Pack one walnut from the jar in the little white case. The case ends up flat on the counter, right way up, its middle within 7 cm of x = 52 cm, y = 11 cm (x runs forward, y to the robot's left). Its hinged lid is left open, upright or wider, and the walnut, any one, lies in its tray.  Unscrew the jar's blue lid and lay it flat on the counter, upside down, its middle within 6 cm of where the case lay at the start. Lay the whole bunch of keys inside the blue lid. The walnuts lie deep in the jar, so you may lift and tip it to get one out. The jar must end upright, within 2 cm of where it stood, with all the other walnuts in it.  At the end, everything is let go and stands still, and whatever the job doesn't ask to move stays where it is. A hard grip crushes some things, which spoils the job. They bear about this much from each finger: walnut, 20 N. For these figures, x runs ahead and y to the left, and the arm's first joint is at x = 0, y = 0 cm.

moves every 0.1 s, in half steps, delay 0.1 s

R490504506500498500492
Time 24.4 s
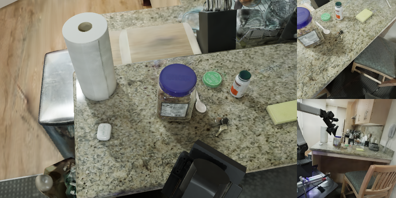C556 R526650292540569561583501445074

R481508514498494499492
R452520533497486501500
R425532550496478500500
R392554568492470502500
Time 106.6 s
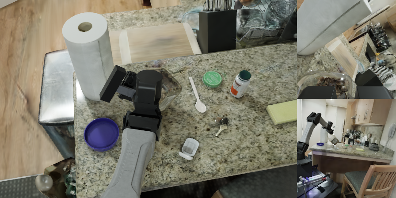C556 R497659376477533592545420540004

R490458510564466446496
R494458511566466447496
R498466512567466448496
R500484512566466450496
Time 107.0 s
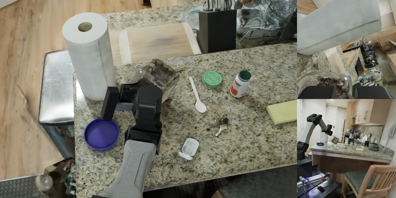C556 R494659377466519592525408529004

R494506506561468456496
R487520499556466460496
R484530496551468466496
R484530491549470470496
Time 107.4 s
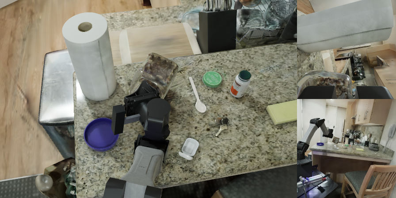C556 R494668379454509588512402517004

R491522488542480473496
R495524484532488479496
R498524483523494483496
R497530480517498486496
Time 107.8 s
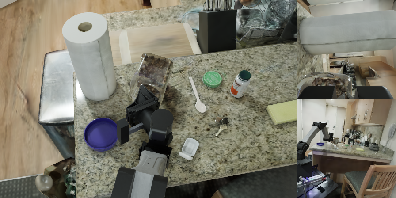C556 R492673379448502585506400506004

R501524482514498487496
R501522482511500488496
R501520485508500489496
R503520486508500489496
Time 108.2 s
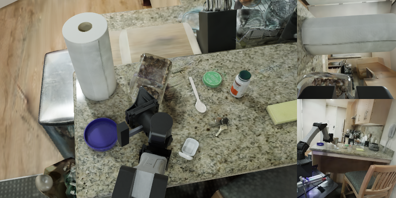C556 R492673378447501585505400504004

R503518486508500489496
R503518486508500489496
R504516489508500490496
R506512494506500494496
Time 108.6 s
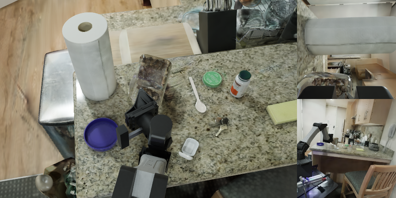C556 R491675377446501584501400502004

R506506497
R507502499
R504500500
hold
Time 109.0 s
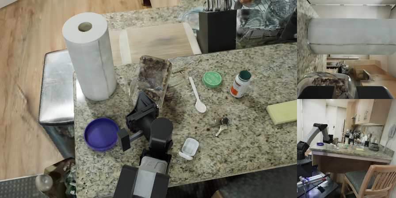C556 R492676376446500584500400500004

hold
hold
hold
hold
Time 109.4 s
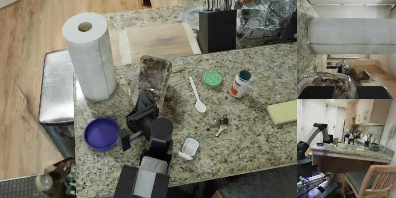C556 R492676376446500584500400500004

hold
hold
hold
hold
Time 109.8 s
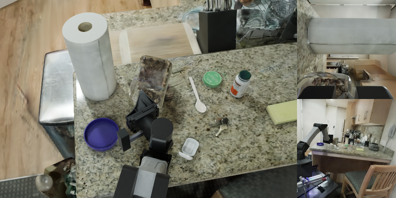C556 R492676376446500584500400500004

R500500500499500502540
R500500500499500502540
R500502500497500501540
R500510500495500502530
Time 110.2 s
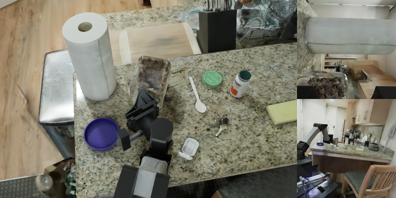C556 R492674376446498584499400497050

R500514500492500502512
R500514500492500502506
R500514500494500503500
R500514500494500503500
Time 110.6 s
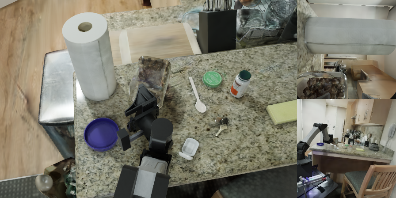C556 R492674376446498584499400497062

R500512500494500503500
R500510500495500502500
R494502490
R491492479500502500500
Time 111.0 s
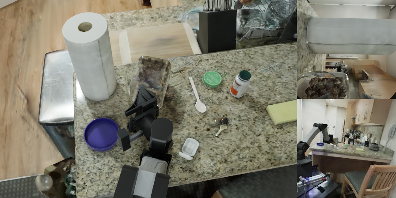C556 R492675376446500584500400499062

R481480455
R474456440507502499500
R468424434514502499500
R468404437520502497500
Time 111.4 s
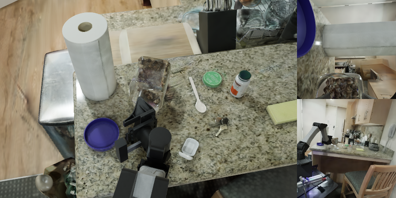C556 R490682367447507584502400509062

R473418446510510508512
R475436454496516520512
R483452473482526538506
R493464487470532550500
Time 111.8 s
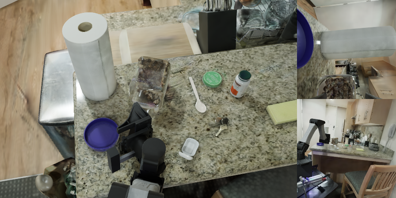C556 R487676358451507587509401513075

R502474496464538558500
R506486497457542561500
R507494492455544565500
R505496491455546565500
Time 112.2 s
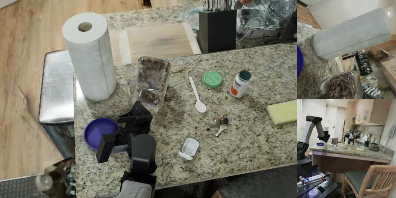C556 R488674357465513593538412527074

R506490494460548565500
R505480498464550565500
R506472501469554565500
R505468498472556564500
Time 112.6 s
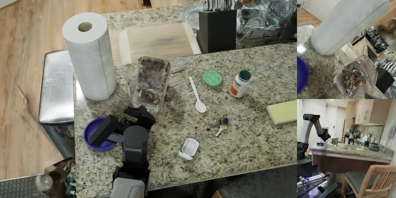C556 R489676356481526595569435532074

R504468497475558562500
R505468496477560563500
R504468493481564560500
R504466493483566559500
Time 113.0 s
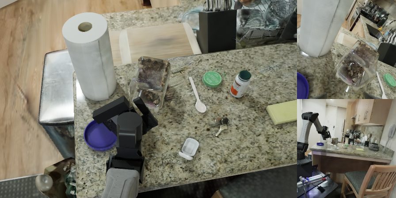C556 R490676356498537593591462517074

R504464493487568557500
R504462493493570555500
R502462496496564548500
R498468499498558542500
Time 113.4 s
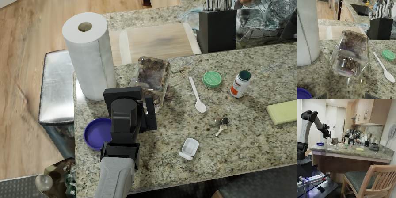C556 R492673356516546587598487489074

R494472503500542530500
R491476509503528520500
R490488506503516511500
R488494505501508507500
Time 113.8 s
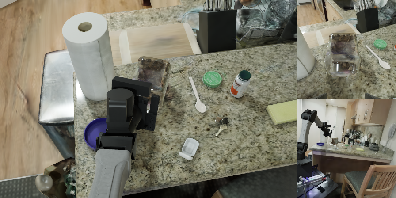C556 R493670356525548584596498472074

R487494507
R488492509
R489488512
R488486514
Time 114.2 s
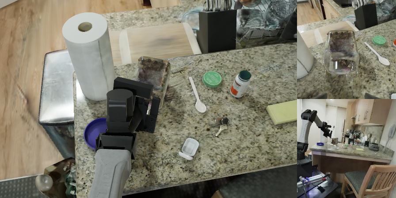C556 R492670355526550583596499471074

R488488514
R491496509
R495504504
R502508501
